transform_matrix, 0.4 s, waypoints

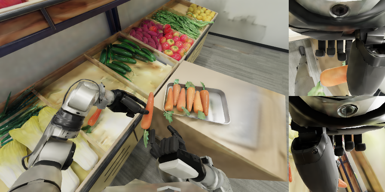R 194 -28 452, 91 41 -11, -33 83 45, 60, tips -29 74 187, -27 148 196, -32 92 126, -46 99 117, -68 102 119. L 274 24 459, -17 -99 -2, -69 10 71, 27, tips -63 -86 175, -66 -128 184, -57 -90 120, -70 -97 107, -91 -102 104. Camera 77 22 830, 58 3 -81, 0 -100 -4
right matrix: -0.272 -0.327 0.905 0.194 0.370 0.833 0.412 -0.028 -0.888 0.447 -0.106 0.452; gripper: 0.060; thumb: -0.029 0.074 0.187; index: -0.027 0.148 0.196; middle: -0.032 0.092 0.126; ring: -0.046 0.099 0.117; little: -0.068 0.102 0.119
left matrix: 0.700 -0.694 -0.170 0.274 -0.136 0.104 -0.985 0.024 0.701 0.712 -0.021 0.459; gripper: 0.027; thumb: -0.063 -0.086 0.175; index: -0.066 -0.128 0.184; middle: -0.057 -0.090 0.120; ring: -0.070 -0.097 0.107; little: -0.091 -0.102 0.104

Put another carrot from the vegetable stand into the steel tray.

right matrix: -0.287 -0.350 0.892 0.182 0.381 0.812 0.441 -0.016 -0.879 0.467 -0.100 0.454; gripper: 0.067; index: -0.027 0.147 0.196
left matrix: 0.803 -0.595 -0.023 0.265 0.057 0.115 -0.992 0.006 0.593 0.795 0.126 0.476; gripper: 0.000; thumb: -0.063 -0.085 0.175; ring: -0.069 -0.097 0.107
